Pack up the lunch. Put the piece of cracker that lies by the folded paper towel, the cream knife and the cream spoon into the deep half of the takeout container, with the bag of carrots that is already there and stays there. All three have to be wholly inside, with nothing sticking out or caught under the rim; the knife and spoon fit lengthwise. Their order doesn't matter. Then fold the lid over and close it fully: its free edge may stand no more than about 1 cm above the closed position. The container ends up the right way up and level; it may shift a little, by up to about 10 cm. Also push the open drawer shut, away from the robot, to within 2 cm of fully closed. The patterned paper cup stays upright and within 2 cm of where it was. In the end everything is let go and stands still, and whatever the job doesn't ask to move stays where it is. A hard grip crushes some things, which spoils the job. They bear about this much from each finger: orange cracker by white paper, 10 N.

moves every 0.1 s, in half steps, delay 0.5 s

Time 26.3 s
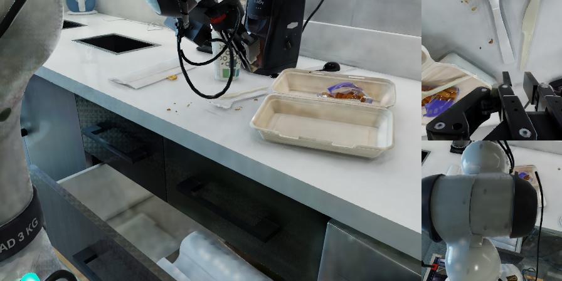C528 R520563452544585529454494588023e454438356

R498536512487492494500
R498536512487492494500
R496534513489492493500
R497526510492494497500
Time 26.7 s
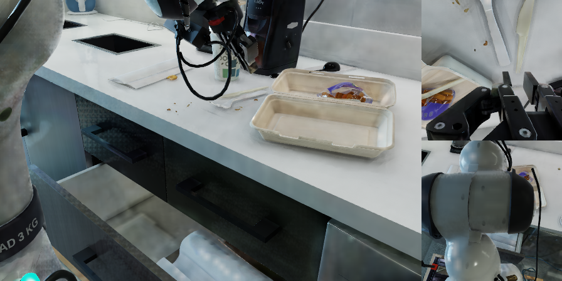C528 R520564454544585529454494589023e455438358

R499516506
R502504502
R502496498
R501494496
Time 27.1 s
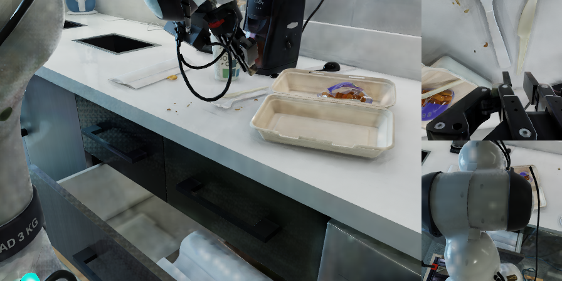C528 R520566454545585527453497588023e455439359

R499494494
R499494494
R499496492
R499496494
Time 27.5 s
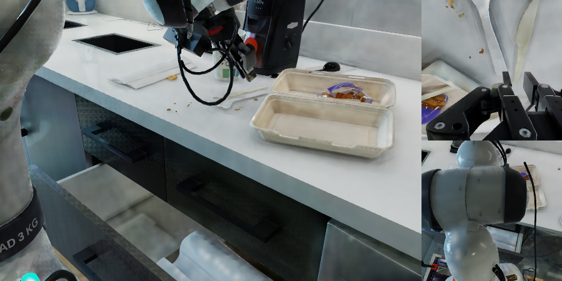C528 R520570456546585526451500587023e456441363

R497496494
R495496495
R493498495
R493500495
R495502495
R498502496
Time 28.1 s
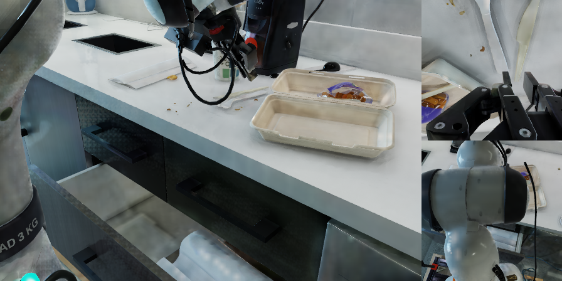C528 R520569456546585526451500587023e456441363

hold
hold
hold
hold
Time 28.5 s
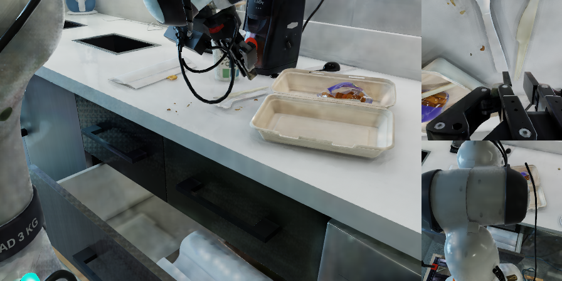C528 R520569456546585526451500587023e456441362

R495512511502498498500
R491524521502494498500
R489538526
R490550530
R496550529
R502546530
R505536528
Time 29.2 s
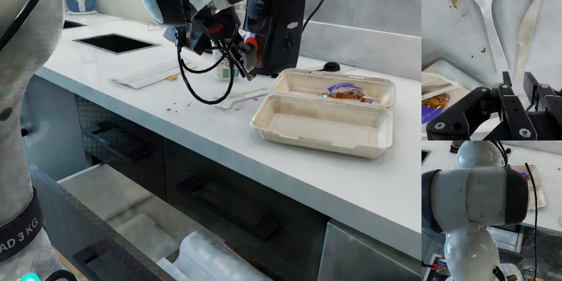C528 R519569455546585526451500587023e456441362

R509528525
R509522523
R509518523
R507516521
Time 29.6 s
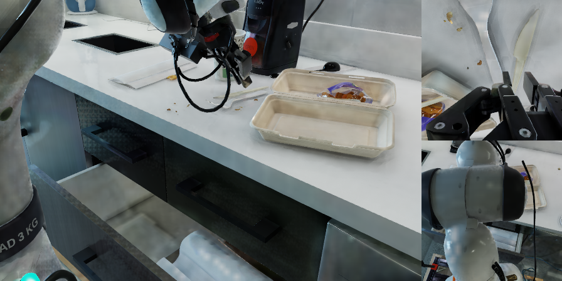C528 R517574456545586526449501586023e456442365

R507514521
R505514522
R505512522
R506512519504500500477
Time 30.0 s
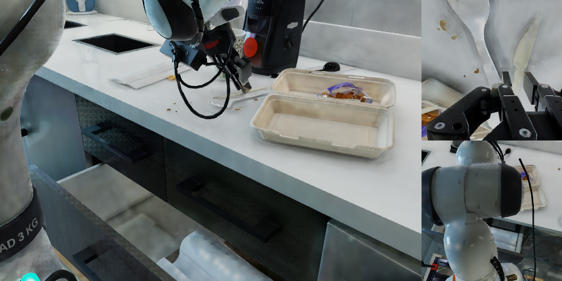C528 R517577456545586525449501586023e457444367

R506510519504500500477
R506510519504500500480
R506510517504500500491
R504510514
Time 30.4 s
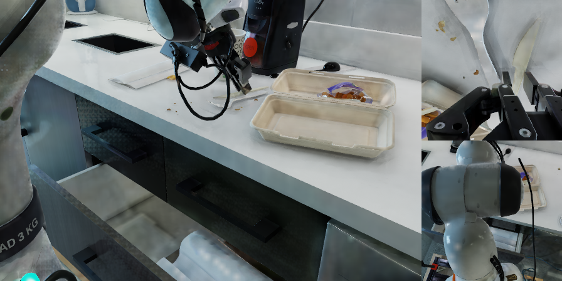C528 R517577456545585526449501586023e457444368

R501508506
R498508500
R498508496
R497508494
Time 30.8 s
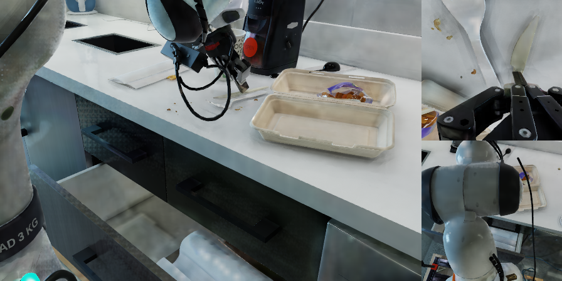C528 R518578458545585527449500586000e457444369

R497508494
R497508494
R497500494
R497492492
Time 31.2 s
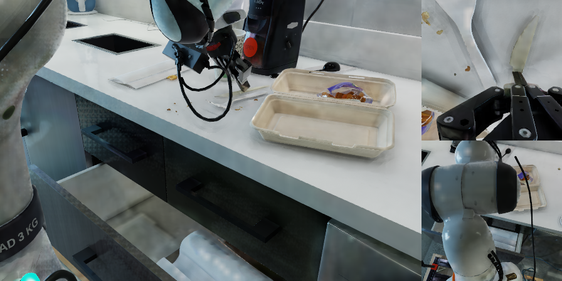C528 R518578460546584528449499586000e457445370

R499474488
R498458486
R500440482
R499424476
R498422470
R496426466
R494444465
R492462467
R490476469494500501500
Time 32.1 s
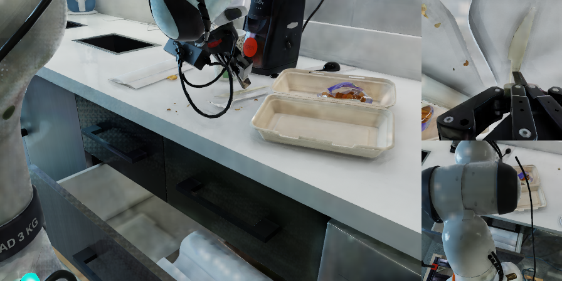C528 R519575461545584528449498586000e457445369

R492482471494500501500
R493482473494500501500
R495480474
R495480478
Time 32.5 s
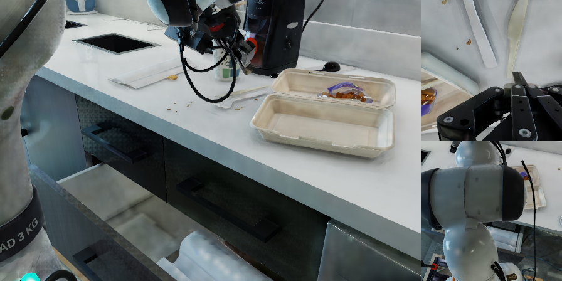C528 R520568460546584529449497586000e456442364

R496482484
R497490490
R498498496
hold
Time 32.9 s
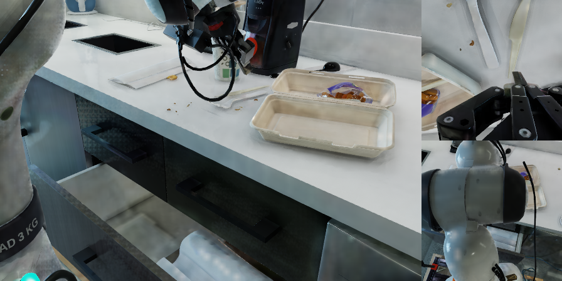C528 R519567459545585528450498586000e455441363

R502506504
R503504506
R503504506
R503504506
